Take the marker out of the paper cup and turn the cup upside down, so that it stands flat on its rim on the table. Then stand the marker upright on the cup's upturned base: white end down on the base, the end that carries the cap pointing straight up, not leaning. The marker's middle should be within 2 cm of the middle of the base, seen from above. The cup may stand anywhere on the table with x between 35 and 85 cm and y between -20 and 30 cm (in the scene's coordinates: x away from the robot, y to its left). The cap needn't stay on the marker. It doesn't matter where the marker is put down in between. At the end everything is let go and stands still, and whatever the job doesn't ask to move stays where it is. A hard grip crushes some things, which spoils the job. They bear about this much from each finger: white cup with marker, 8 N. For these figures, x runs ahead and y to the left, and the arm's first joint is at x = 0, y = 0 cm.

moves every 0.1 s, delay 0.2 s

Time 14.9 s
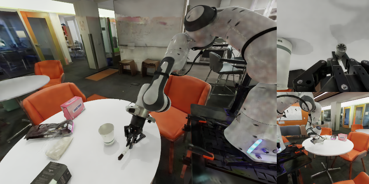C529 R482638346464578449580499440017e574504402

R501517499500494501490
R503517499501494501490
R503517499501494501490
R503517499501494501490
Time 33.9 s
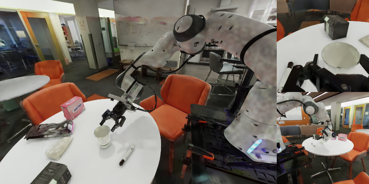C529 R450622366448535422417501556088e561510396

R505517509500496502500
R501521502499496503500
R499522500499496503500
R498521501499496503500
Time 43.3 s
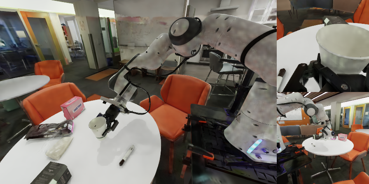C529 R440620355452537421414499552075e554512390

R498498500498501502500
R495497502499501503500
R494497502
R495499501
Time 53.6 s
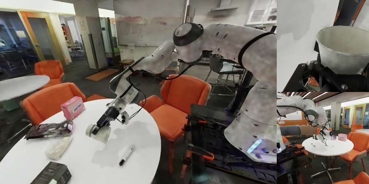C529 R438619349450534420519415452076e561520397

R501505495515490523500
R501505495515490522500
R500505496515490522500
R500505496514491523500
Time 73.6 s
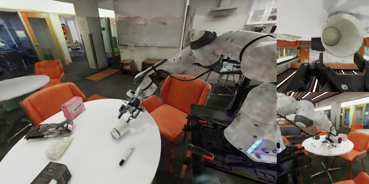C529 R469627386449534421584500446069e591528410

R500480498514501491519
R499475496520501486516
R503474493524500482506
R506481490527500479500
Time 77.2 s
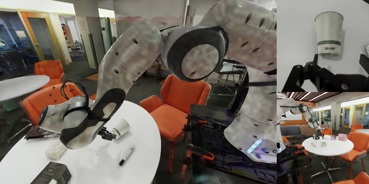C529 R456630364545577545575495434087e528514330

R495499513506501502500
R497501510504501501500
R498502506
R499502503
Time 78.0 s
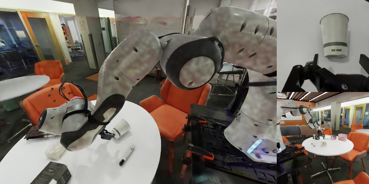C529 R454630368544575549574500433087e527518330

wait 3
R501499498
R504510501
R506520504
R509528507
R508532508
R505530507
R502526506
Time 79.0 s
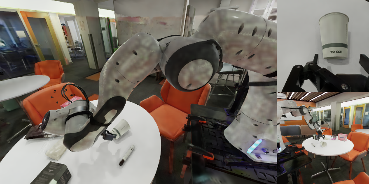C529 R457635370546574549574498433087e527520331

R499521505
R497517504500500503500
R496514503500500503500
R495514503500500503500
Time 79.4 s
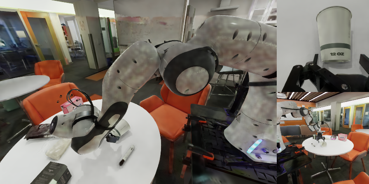C529 R459641371547574548574498432087e527523332

R495514503500499503500
R495515503500499503500
R495515503500499503500
R495512502
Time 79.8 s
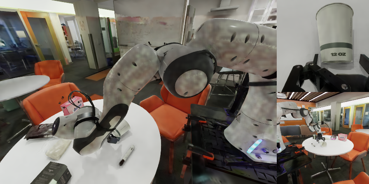C529 R460643372546574548573498432087e527525332

R494509502
R494507502
R494505502
R494505502
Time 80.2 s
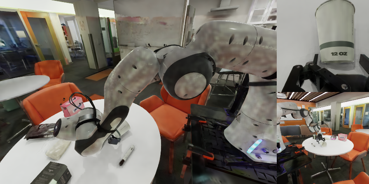C529 R460645372546574548574498432087e527526332

R494505502
R496505501
R497504501
R499502501
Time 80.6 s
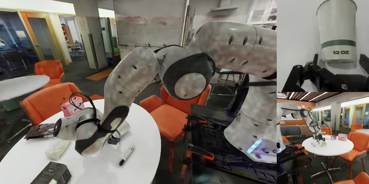C529 R459646372545575548574499433087e527526332

hold
hold
hold
hold
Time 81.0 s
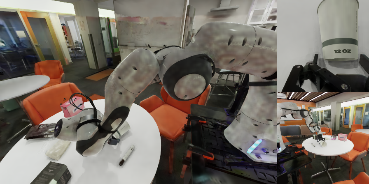C529 R459646372544576548574500433087e527527332

R500499500500500500480
R500499500500500500480
R500499500500500500483
R500500500500500500493
hold
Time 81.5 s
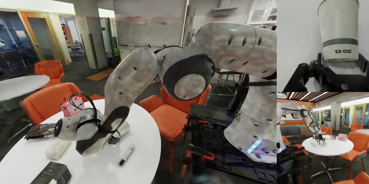C529 R458646372544576549574500433067e527527332

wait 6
R502499502
R504499505
R506499507
R509499508
R511500508
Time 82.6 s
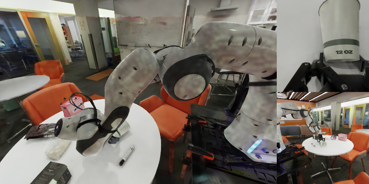C529 R458646373544576549574501433067e527527333

R512499507
R512496507
R513494506
R513492506
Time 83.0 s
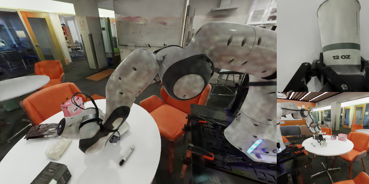C529 R459648376544576549574501433067e527526333

R514491506
R515488507
R516485507
R517482508
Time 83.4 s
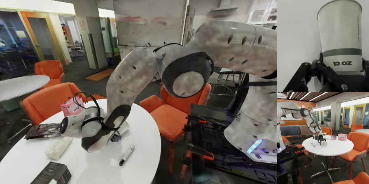C529 R461648378543576549574501433067e527524334

R518479508
R519478508
R520477508
R520478507
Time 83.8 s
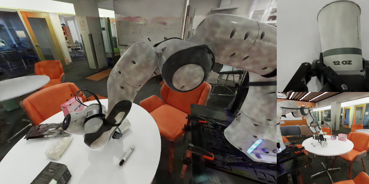C529 R463645381543575549574501433067e527520335

R520479506
R518484503
R515488501
R513491499
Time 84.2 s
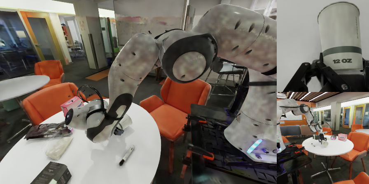C529 R465641384544575549574501432067e528515336

R511492498
R510493498
R509492498
R509493498
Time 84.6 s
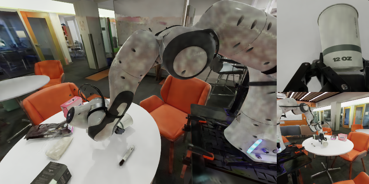C529 R466640384544576549574501433067e528512336

R509496498
R507499497
R505502498
R502503499
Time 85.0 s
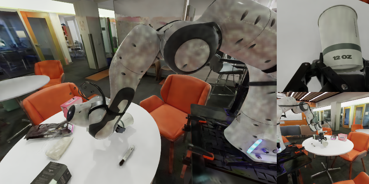C529 R468638384544576549574500433067e529510336

R499503500
R498502501
R497501501
R497501501
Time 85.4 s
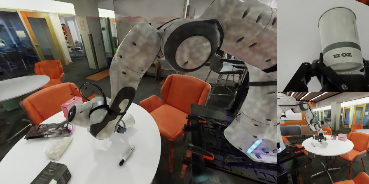C529 R469638383544575549574500433067e529509336

R497501501
R497501501
R497501501
R497501500
R498501500
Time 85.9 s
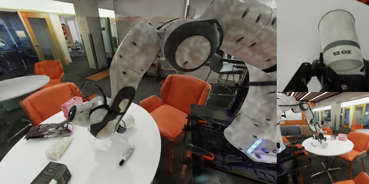C529 R469638383544576548574500433067e529509336

R498501500
hold
R500502501
R501502501
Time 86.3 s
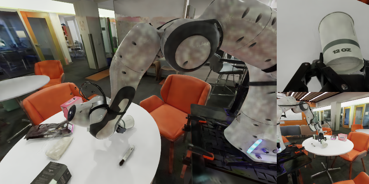C529 R468638383544576548574500433067e529509336

R501502501
R500502501
hold
hold
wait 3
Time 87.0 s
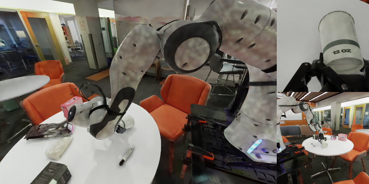C529 R468639383544576548574500433067e529510336

hold
R504497502499500501500
R506495503497500502500
R508494505495500504500
R509493505494500505500
R511491504492499506500
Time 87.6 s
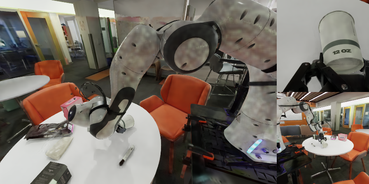C529 R468639385543576548574501432067e529509337

R513489502492499506500
R513488500491498506500
R514487498490498506500
R514488497490498506500
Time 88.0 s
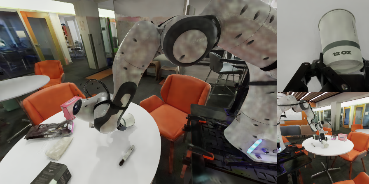C529 R469639388539581544573502432067e530505340

R514488496490499507500
R514488496490499507500
R514488496490499507500
R515488495489499507500
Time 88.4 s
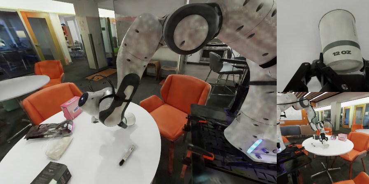C529 R470637390534585539573502432067e532499344

R515488495489499507500
R515488494488499508500
R514488494488499508500
R514488493488499509500
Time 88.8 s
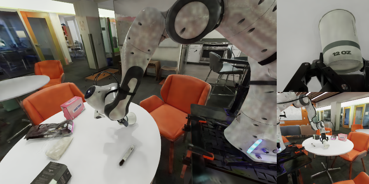C529 R471636392529590533574501433067e535494348

R513487492488500509500
R513487492488500509500
R513487492488500509500
R513488492488500509500
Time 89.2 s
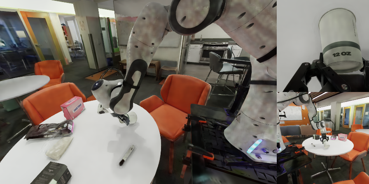C529 R472635393522594526574501433067e538490353

R513488492488500509500
R513488493489499509500
R513488493489499509500
R513488494490499509500
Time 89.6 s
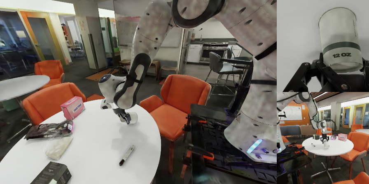C529 R473634393515597517574500432067e542487358

R513488494490500508500
R512488494490500508500
R512489494490500509500
R512489494491499509500
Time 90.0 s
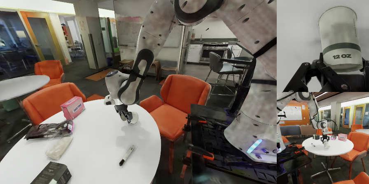C529 R474634394508599508574499432067e546484364

R512489495491499509500
R513490496491499509500
R512490496491500509500
R513490497492500509500
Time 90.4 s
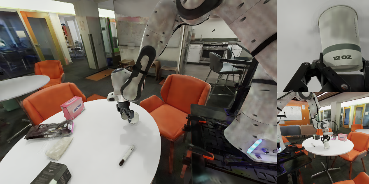C529 R475633395501600500574499433067e550483370

R513491497492500508500
R513491496492500508500
R512492496492499508500
R510493495495499507500
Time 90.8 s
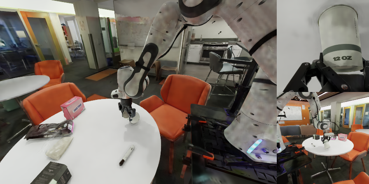C529 R476632396494599492574499432067e555483376

R508494494497500505500
R507496493499500504500
R505496491
R505496491
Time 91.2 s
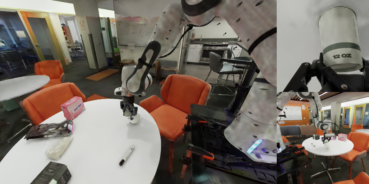C529 R478631397490599488574499432067e559483380

R506496494
R506495497
R505495500
R503495502
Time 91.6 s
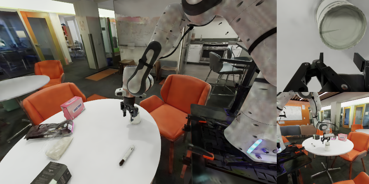C529 R478631395488598487574500433067e559482380

R502498502
R501500502
R501502502
R500503501
